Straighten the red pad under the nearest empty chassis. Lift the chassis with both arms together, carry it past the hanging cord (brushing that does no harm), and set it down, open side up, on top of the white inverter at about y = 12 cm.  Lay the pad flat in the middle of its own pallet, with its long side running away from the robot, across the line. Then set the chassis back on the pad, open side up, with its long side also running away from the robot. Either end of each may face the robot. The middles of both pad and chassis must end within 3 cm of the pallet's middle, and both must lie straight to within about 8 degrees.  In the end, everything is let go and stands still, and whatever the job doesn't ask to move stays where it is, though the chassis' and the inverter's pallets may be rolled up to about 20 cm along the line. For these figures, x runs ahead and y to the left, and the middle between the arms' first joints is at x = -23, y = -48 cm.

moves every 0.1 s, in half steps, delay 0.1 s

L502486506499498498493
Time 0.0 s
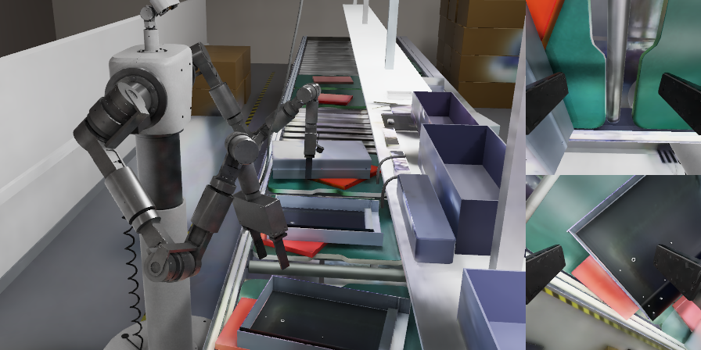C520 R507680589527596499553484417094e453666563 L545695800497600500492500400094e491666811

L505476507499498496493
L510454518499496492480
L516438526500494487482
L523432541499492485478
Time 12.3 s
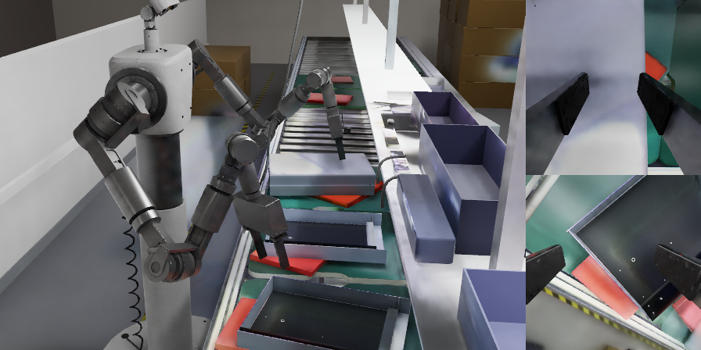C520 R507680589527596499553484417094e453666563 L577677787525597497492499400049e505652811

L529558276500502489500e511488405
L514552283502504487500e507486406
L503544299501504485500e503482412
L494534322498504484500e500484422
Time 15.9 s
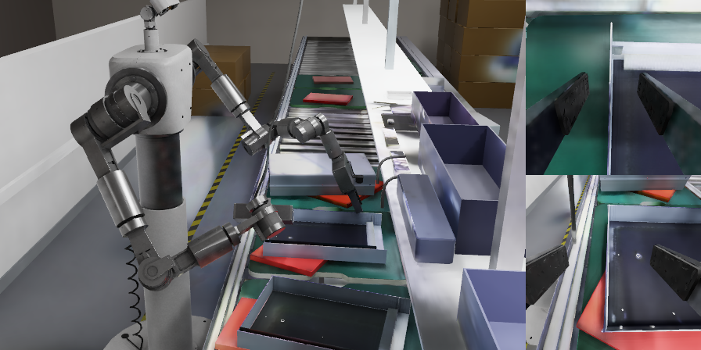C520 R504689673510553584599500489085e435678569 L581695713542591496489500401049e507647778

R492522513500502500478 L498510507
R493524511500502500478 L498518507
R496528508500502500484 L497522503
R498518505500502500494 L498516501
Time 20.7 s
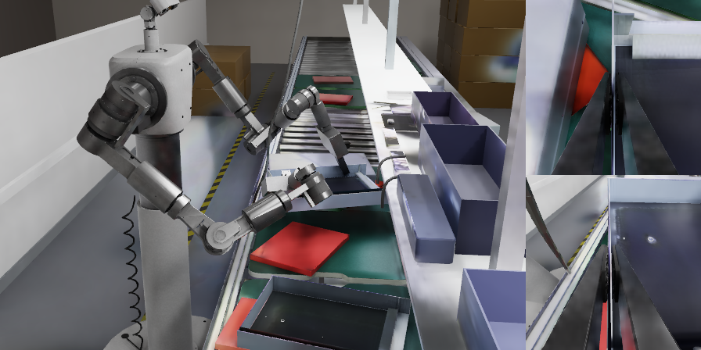C520 R515676698482553583598500521003e471666593 L575680760541591508521500402003e506653804

R502500529 L504500530
R504500528 L504500530
R502498529 L502500529
R502500529 L502500529
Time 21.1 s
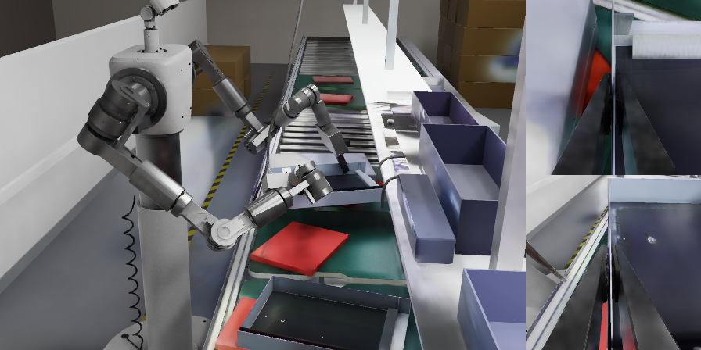C520 R515676704482553583598500521003e472666597 L576680766541591508521500402003e506653808

R504500528 L504500528
R502498523 L504500524
R502500523 L502500525
R503500527 L503500527
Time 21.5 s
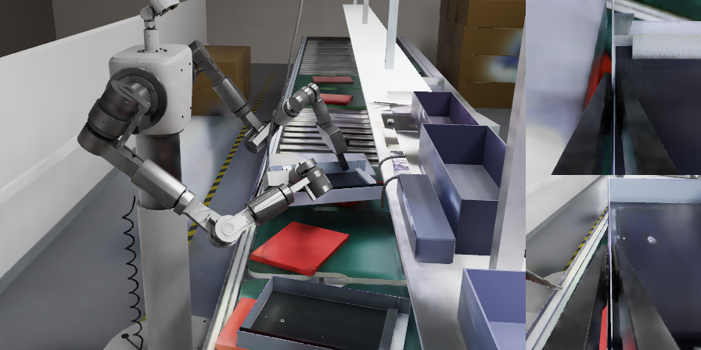C520 R516676710482553583598500521003e473665601 L576680771541591508521500402003e505654813

R504500528 L504500528
R502500529 L504498528
R502500529 L502498531
R502500529 L502500529
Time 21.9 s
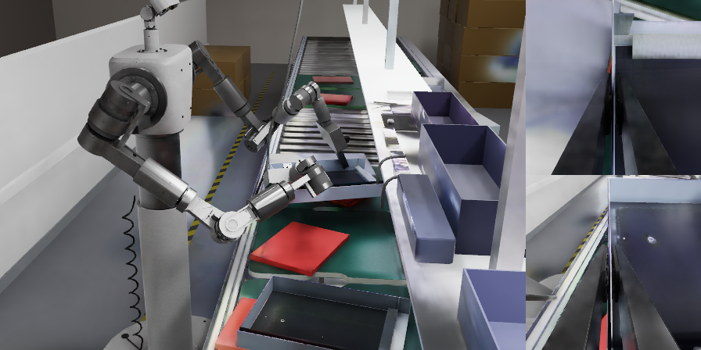C520 R516676716482553583598500521003e475664605 L577680777541591509521500402003e504654817

R502498529e501498534 L504500528
R502498525e500500530 L504500524
R502500525 L502500525
R503500527 L503500527
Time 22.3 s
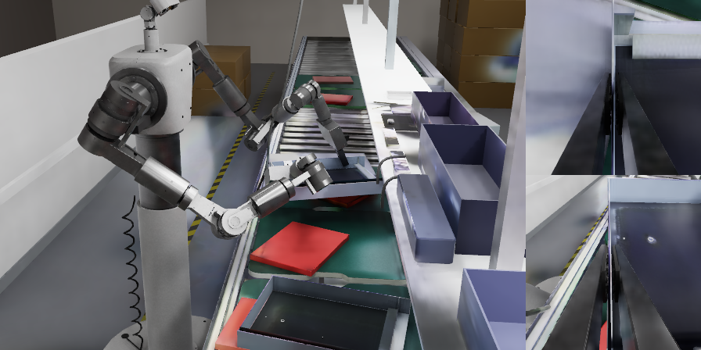C520 R517676721482553583598500521003e475664611 L578680782541591508521500402003e503654822

R504500528 L504500528
R502500529 L504500528
R501500527 L502500529
R502498529 L502500529
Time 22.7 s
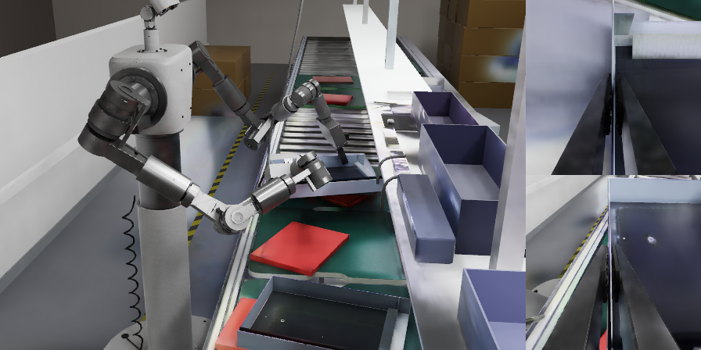C520 R517676727482553583598501521003e476662615 L578680788541591509521500402003e502654826

R504498528 L504500528
R504500528 L504500528
R502500529 L504498530
R502498529 L504500530
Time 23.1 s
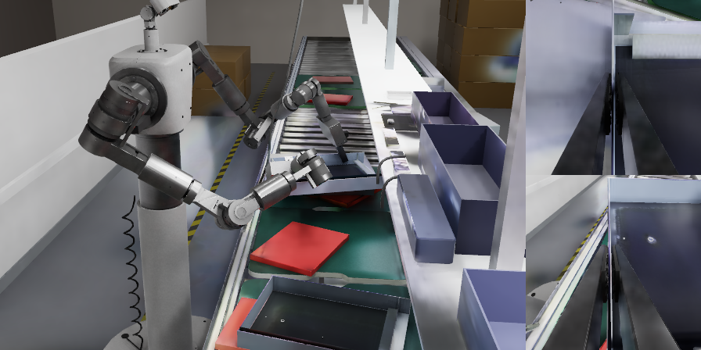C520 R518676733482553583598501521003e477661619 L579680794541591508521500402003e501653830

R502498529 L504500528
R502500529 L502500529
R503500527 L502498529
R503500527 L504498528
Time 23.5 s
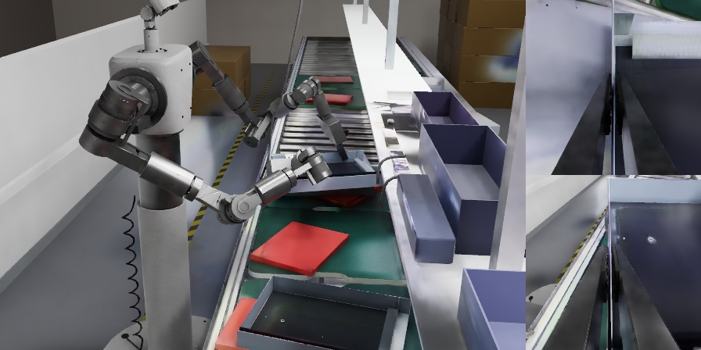C520 R519676739482553583598501521003e478659624 L579680800541591508521500402003e500653835

R502498529 L504500528
R502500525 L502500525
R502500525 L502500525
R501500527 L503500527e493502509
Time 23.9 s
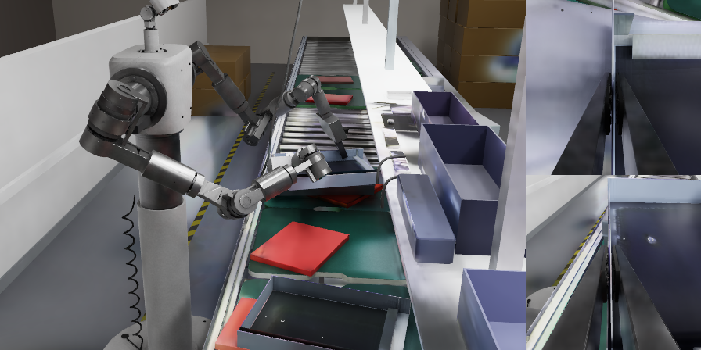C520 R519676744482553583598501521003e479657628 L580680806541591508521500402003e498652838

R502498529 L504498528e493502509
R502498523 L502500523
R497500522 L500500523
R495500527 L497500527
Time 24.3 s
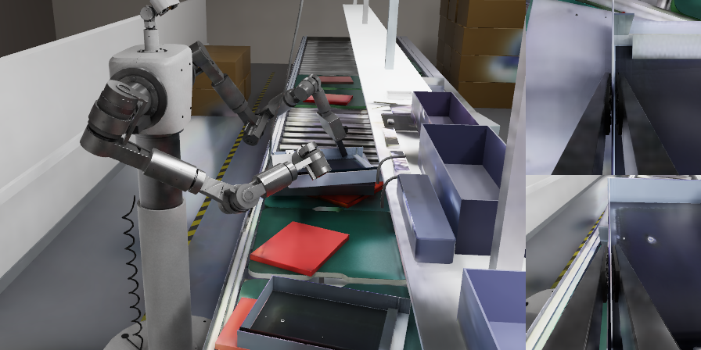C520 R520676750482553583598501521003e479655633 L580680811541591508521500402003e497653841

R495498529 L495500529
R494498525 L495500527
R490500525 L492500524
R488500526 L488500526
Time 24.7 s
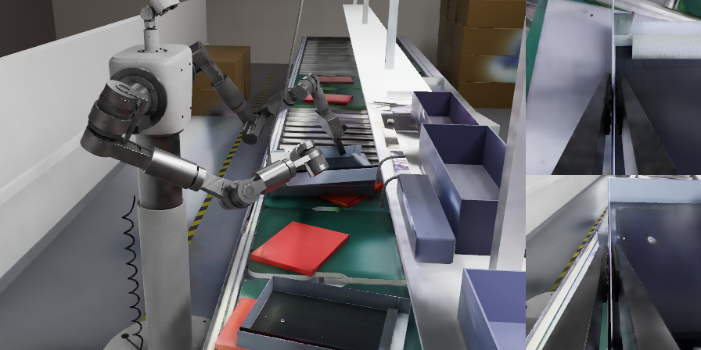C520 R518676755482553583598501521003e479654637 L579680816541591508521500402003e494652845

R485500524 L486500526
R485500524 L486498526
R485500524 L485500524
R486500526 L486500526
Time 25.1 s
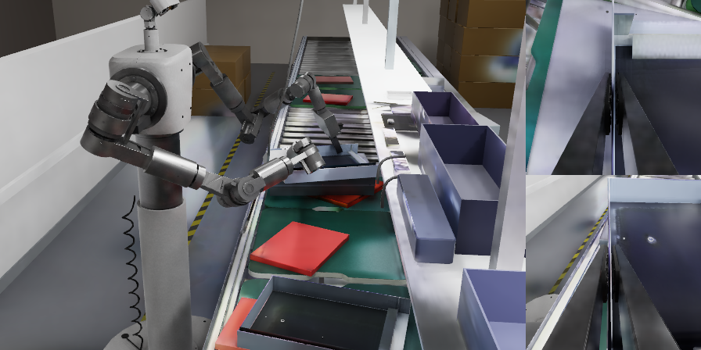C520 R516676760482553583598500521003e478653640 L576680822541591508521499402003e491653849

R486500526 L486500526
R488500519 L490500520e489508504
R488500519 L490500519e488508502
R486500522 L486500522
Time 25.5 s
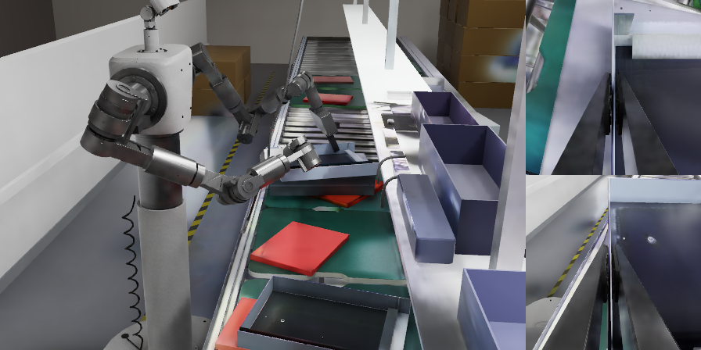C520 R513676765483554583598500521003e477653643 L574680826541591508521499402003e488654852

R485502524 L484502527
R483502525 L485502524
R483500525 L485502524
R485500524 L485502524
